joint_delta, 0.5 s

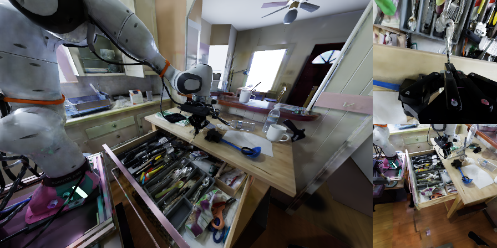R joints -1 15 -17 -113 5 127 -39, 566 -179 81, -2 0 -100, -31 95 1, 5. Camera 162 -539 405, 59 67 -46, 76 -65 3

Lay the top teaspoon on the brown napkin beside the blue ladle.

R519591519653490411546495
